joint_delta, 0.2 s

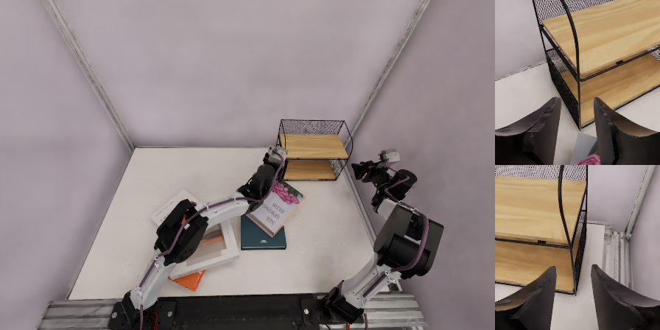R joints -35 107 62 41 -47 -1, 485 -493 190, 98 20 -3, 20 -98 -1, 35. L joints -49 132 101 31 -22 0, 487 -158 196, 89 -46 -3, -46 -89 -1, 36. Camera -68 1 836, 64 -4 -77, -2 -100 3

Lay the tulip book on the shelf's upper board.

R502501501499496495501 L499510501503495496501
